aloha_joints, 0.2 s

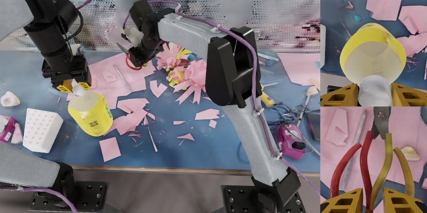R joints 37 139 129 -48 -7 -10, 463 110 115, 35 42 -84, 76 -65 -1, 16. L joints -5 84 82 -86 0 -19, 246 247 200, 3 0 -100, 23 -97 1, 31. Camera -83 -3 566, 59 4 -81, 3 -100 -2
[-0.092, 1.469, 1.426, -1.497, 0.000, -0.328, 0.33, 0.653, 2.433, 2.254, -0.833, -0.120, -0.166, 0.18]

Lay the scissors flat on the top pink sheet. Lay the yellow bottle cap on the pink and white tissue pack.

[-0.088, 1.484, 1.420, -1.511, 0.002, -0.315, 0.00, 0.660, 2.580, 2.309, -0.797, -0.089, -0.156, 0.00]
